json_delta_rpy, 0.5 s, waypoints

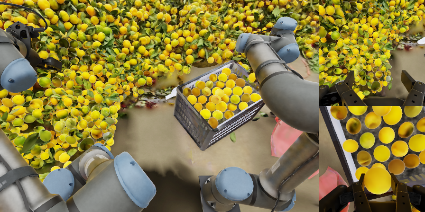R 535 -560 397, 0 0 -100, 96 27 0, 50. L 378 377 601, 47 -2 -88, 0 -100 2, 87. Camera -154 -26 1125, 57 -3 -82, -2 -100 2

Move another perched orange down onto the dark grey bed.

{"right": {"position": {"x": 18.5, "y": -80.5, "z": -77.3}, "rotation": {"roll": 0.0, "pitch": 0.1, "yaw": 0.0}, "grip": 0.33}}
